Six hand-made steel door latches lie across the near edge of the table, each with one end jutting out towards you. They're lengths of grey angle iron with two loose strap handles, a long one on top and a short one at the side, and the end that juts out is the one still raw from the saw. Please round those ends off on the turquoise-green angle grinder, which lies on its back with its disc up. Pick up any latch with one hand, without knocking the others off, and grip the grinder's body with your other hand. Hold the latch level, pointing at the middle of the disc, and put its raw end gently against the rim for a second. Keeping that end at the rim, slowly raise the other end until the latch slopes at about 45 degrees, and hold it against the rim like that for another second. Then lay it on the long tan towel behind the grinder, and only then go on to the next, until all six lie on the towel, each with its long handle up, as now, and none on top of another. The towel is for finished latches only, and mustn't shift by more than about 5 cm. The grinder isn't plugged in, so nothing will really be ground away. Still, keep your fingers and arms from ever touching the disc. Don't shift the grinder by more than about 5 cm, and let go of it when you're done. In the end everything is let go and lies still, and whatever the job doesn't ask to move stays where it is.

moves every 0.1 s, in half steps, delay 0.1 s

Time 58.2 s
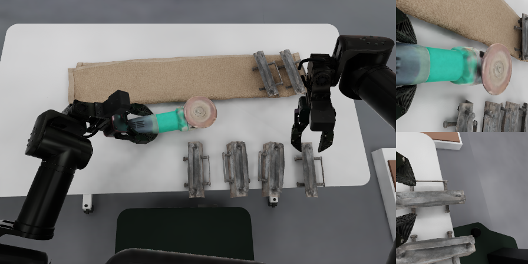C572 R594698299522582447404529505044e599608275 L481715323570569515521500402059e421660229

R502506488498490498500e488486512
R499504492498494498500e490484512
R505496503
hold
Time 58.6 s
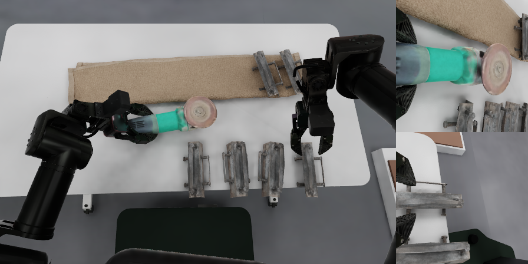C572 R594699298525581447405530501044e598607276 L481715323570569515521500402059e421660229

hold
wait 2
R503512490
R506524483
R510538472
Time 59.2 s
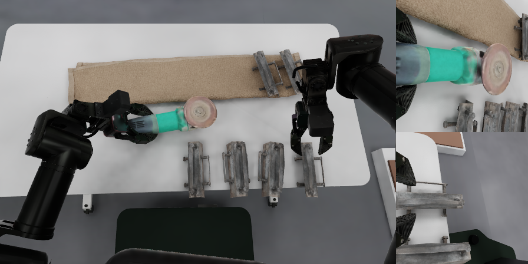C572 R594701296525581447405530501044e598608276 L481715323570569515521500402059e421660229

R510544470
R507530477e504504497
R505524481e502502498
R510522486
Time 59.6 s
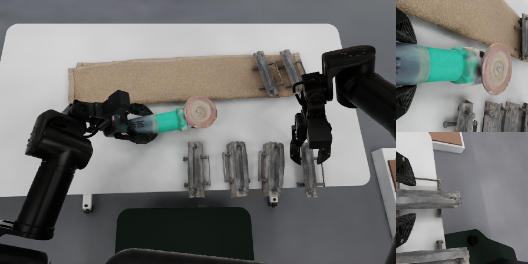C572 R596708292524581447404530501044e599610274 L481715323570569515521500402059e421660229

R508526483
R504518485
R503514490
R503514492
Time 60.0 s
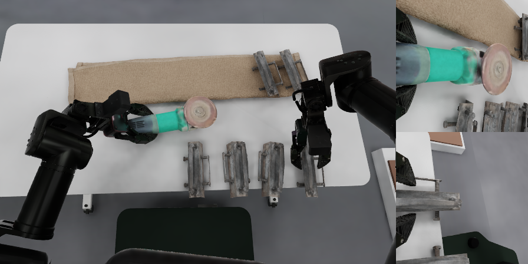C572 R597712289525581447405530501044e600612274 L481715323570569515521500402059e421660229

R503514490
R503514492
R503514492
R503514492
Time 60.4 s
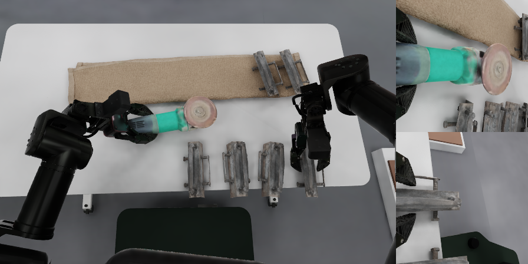C572 R598714287525581447405530501044e600613273 L481715323570569515521500402059e421660229

R503508493
R501504496500502500460
R500502498500502502460
R498502498500502502464
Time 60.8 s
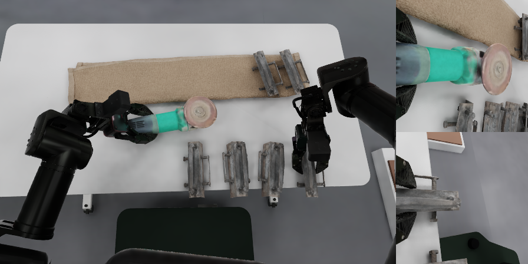C572 R598715287524581447404529501034e601613273 L481715323570569515521500402059e421660229

R500502500500500500466
R500502500500500500466
R500502498500500500466
hold
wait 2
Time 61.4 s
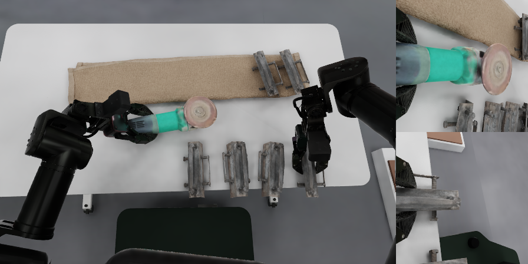C572 R598715287524581447404529502034e602612272 L481715323570569515521500402059e421660229

hold
R500484500
R500466500
R501440504
R501424506
R487422522502514500490
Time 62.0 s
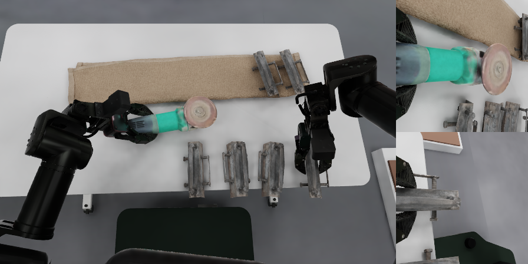C572 R598705286524581446404530501034e605607271 L481715323570569515521500402059e421660229

R473426536502526500490
R462448546502532502490
R458470548502536502490
R458486548502538500490
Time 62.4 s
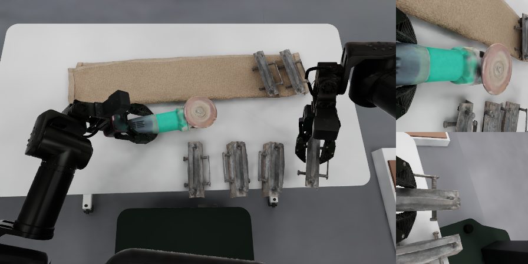C572 R591695293511581442407529523034e606602272 L481715323570569515521500402059e421660229

R456492549500536498490e469496523
R456496547500536500490e467498523
R456498549502536498490
R459496550502538500490
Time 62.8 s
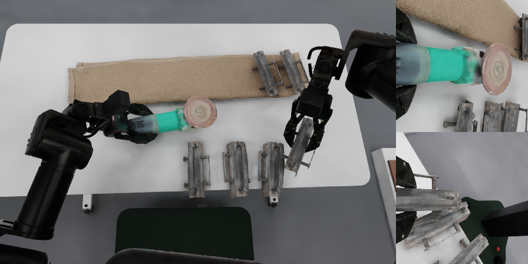C572 R580694303493581441419530550034e600602276 L481715323570569515521500402059e421660229

R454496549500538500490
R456498547500538500490
R454498547500536502490
R454498549502536502490
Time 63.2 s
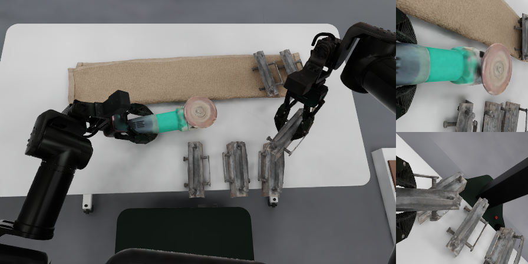C572 R573694312479580444433530568034e598603277 L481715323570569515521500402059e421660229

R452498549502538500490
R452496547500536502490
R450494547502536502490
R450498547502538502490
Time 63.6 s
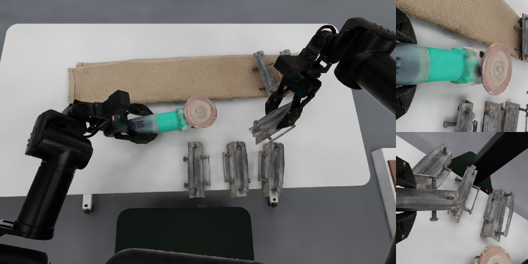C572 R562695322463581454458530586034e596603278 L481715323570569515521500402059e421660229

R452494543500536502490
R453496541500534502490
R456498534502528502490
R465498525502520502490
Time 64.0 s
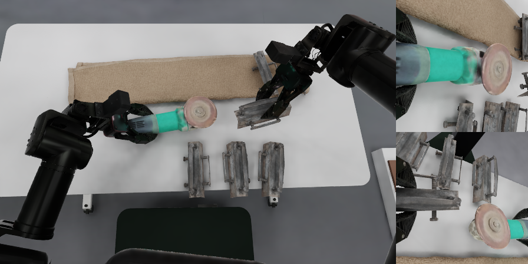C572 R555696328454581463478530593034e596602279 L481715323570569515521500402059e421660229

R472500516502516502490
R475502512502514502490
R478502505500510502490
R483500506500508502490
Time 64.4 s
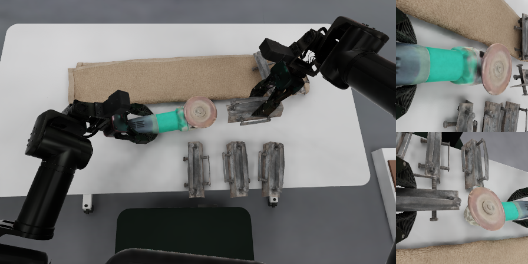C572 R551698330451581468487530595034e596601278 L481715323570569515521500402059e421660229

R483500506500508502490
R482502505502508502490
R482502505502508502490
R488498504500508502490
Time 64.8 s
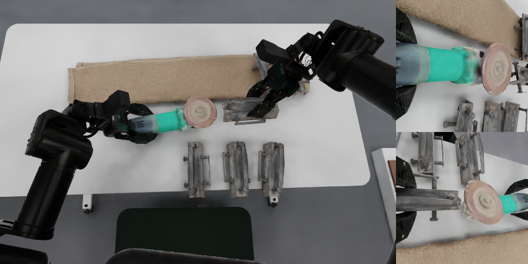C572 R548700330449581471493530595034e597601278 L481715323570569515521500402059e421660229

R493494505
R495492507
R495490507
R495492507
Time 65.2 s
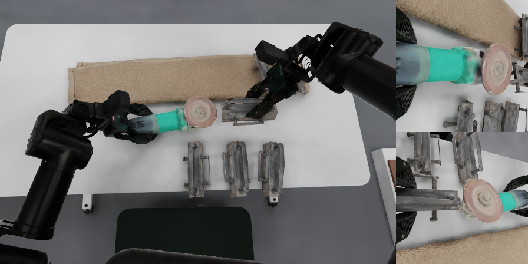C572 R547700330448581472495530595034e597600278 L481715323570569515521500402059e421660229

R497494505
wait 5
R492500501
R486500502
R482502503
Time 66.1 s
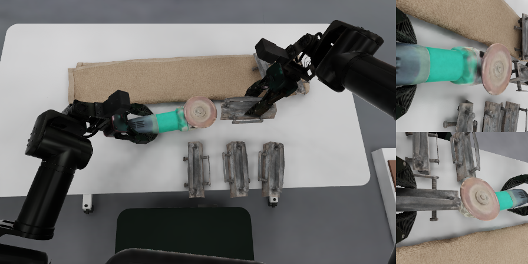C572 R546699331448581473495529596034e597600278 L481715323570569515521500402059e421660229

R484502500
R488502500
R492502497
R490502497
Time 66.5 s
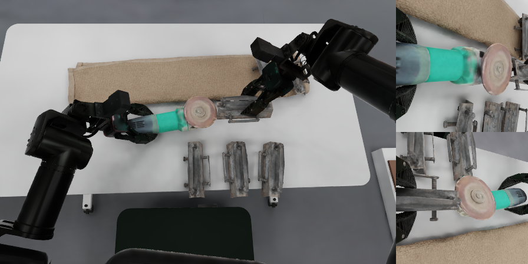C572 R544699331448581473495529596034e596600279 L481715323570569515521500402059e421660229

R488502498
R488500498
R488500498
R488500498
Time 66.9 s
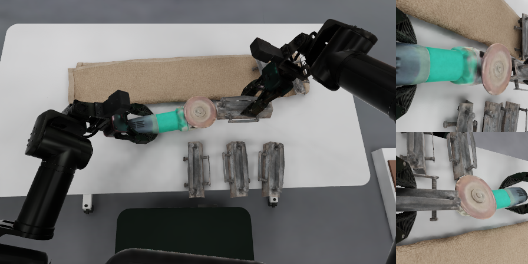C572 R544700332448581473496529595034e595600279 L481715323570569515522500402059e421660229

R488500498
R488500498
R488500498
R488500498
R488500498
R488500498
R488500498
R488500498
R488500498
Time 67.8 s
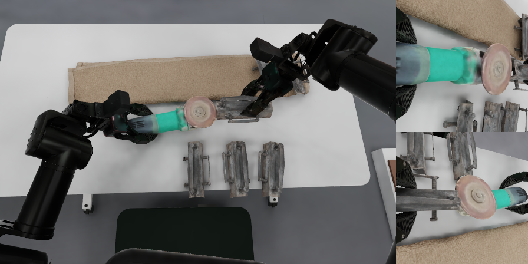C572 R544700332448581473496529595034e595600279 L481715323570569515522500402059e421660229

R488500498
R488500498
R488500498
R488500498
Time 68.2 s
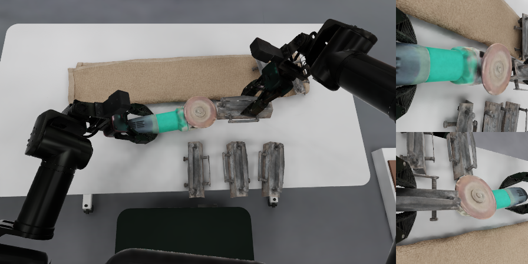C572 R544700332448581473496529595034e595600279 L481715323570569515522500402059e421660229

R488500498
R488500498
R488500498
R490498497500498498490
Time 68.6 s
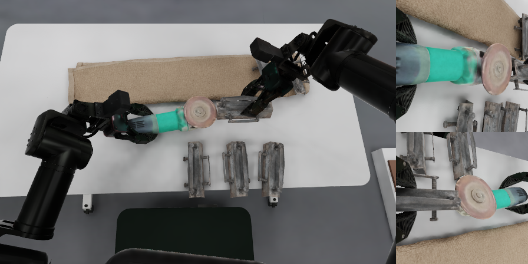C572 R544700332448581473496529595034e595599279 L481715323570569515522500402059e421660229

R490496497501498496490
R490490497503498490490
R490486497502498484490
R490482497501496480490
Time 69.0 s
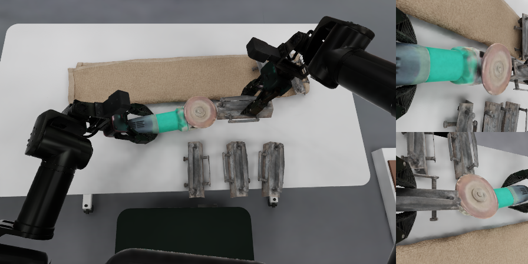C572 R544698331457586474499529596034e594595280 L481715323570569515522500402059e421660229

R488482498501496480490
R488482498501498480490
R488482498501498480490
R486482498501496480490
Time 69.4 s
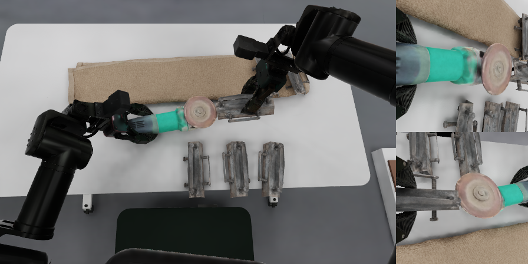C572 R544695332471592474504528596034e589589282 L481715323570569515522500402059e421660229

R486482498501496478490
R484482498501496478490
R484482498501496480490e465482511
R483484496501498480490e465486511
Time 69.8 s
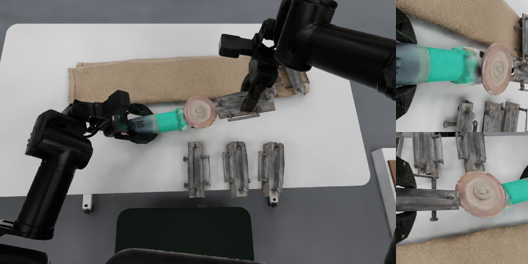C572 R544692332485595474507527596034e583584284 L481715323570569515522500402059e421660229

R483484496501498480490
R482484499501496478490
R482486499501496478490
R481486497501498480490
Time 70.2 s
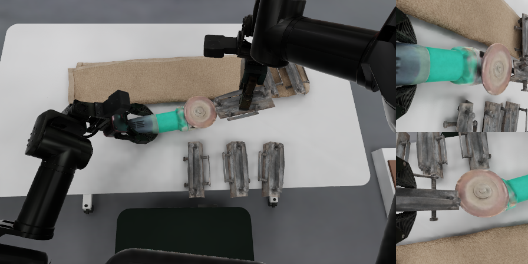C572 R543689332501597475512525596034e574581286 L481715323570569515522500402059e421660229

R481488497501498480490
R481488497501496480490
R482490499501496480490e456514506
R484494498500498486490e472518504
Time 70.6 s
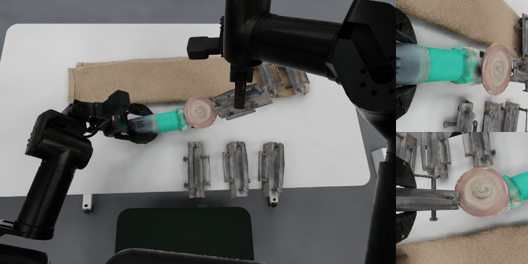C572 R540685332517596476514521597034e565581288 L481715323570569515522500402059e421660229

R490502497501500492490
R493504497
R493506497
R496506499
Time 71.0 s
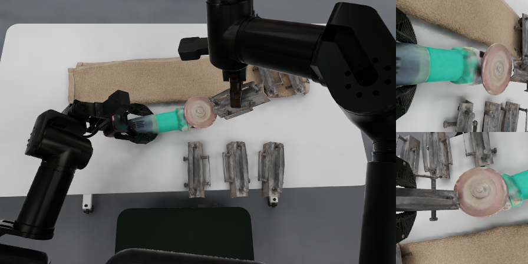C572 R540685331519595477516520597034e562582288 L481715323570569515522500402059e421660229

R496506499
R495506497
R495506497
R496506499
R495506497
R495506497
R495506497
R495506497
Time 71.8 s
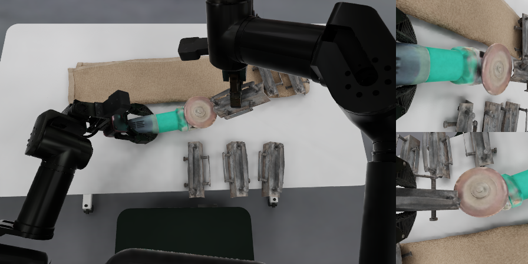C572 R540685332519595477516520597034e562582288 L481715323570569515522500402059e421660229

R495506497
R495506497
R495506497
R495506497
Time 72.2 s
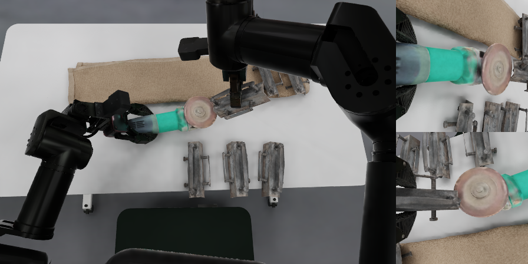C572 R540685332519595477516520597034e562582288 L481715323570569515522500402059e421660229

R495506497
R495506497
R495506497
R495506497
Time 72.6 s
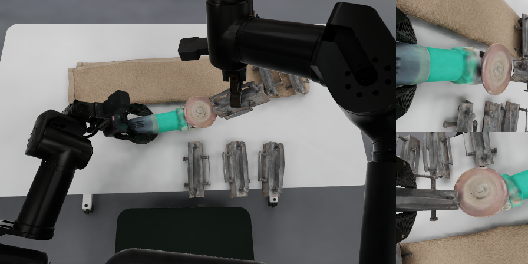C572 R540685332519595477516520597034e563582288 L481715323570569515522500402059e421660229

R504498497498500502490
R512488498499504504490
R509480507501514510490
R505474520504522516490
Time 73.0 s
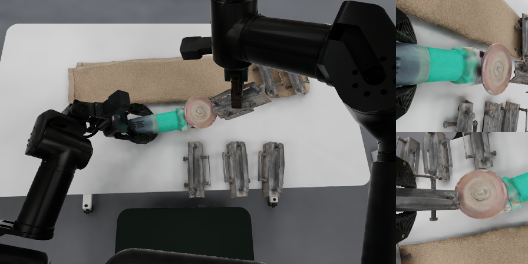C572 R540683331515596475518522596034e566582288 L481715323570569515522500402059e421660229

R488478530505528522490e538516499
R477484536505532523490e532528499
R464494531506532525490
R462498530506532525490
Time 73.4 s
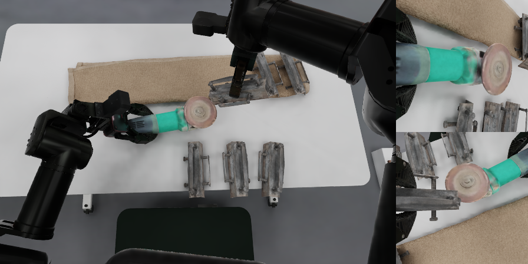C572 R535679338494598479534522592034e572584287 L481715323570569515522500402059e421660229

R462496530508530525490
R464498529509530523490
R462498530509532523490
R462498530509532523490
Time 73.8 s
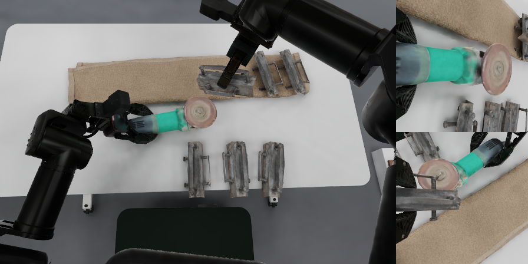C572 R527678345474596490549522584034e576588287 L481715323570569515522500402059e421660229

R462498528509530523490
R460498528509530523490
R455500527511532523490
R449504523511532521490
